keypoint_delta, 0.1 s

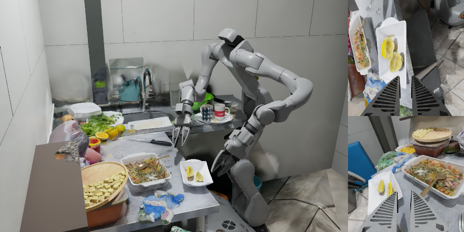R 26 689 1461, -18 56 -81, -93 18 33, 34. L 195 735 1272, -59 80 -8, 80 59 6, 28. Camera 810, 0 34 94, 100 0 0

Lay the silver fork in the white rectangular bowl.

R499508556476502500474505517 L500500500496497500504502500
